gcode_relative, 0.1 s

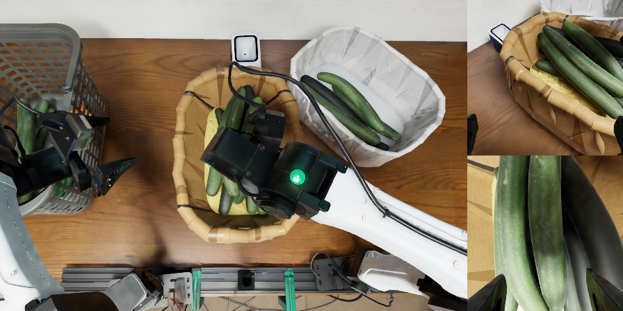R 253 -4 252, 54 2 -84, -21 -97 -15, 52. L 280 247 306, 49 -77 -41, -84 -54 0, 96. Camera 67 56 789, 33 -4 -94, -9 -100 2

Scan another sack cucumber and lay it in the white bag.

T1 G91 G1 X0.2 Y-0.1 Z-0.6 A0.0 B-0.2 C-0.1 S52.4
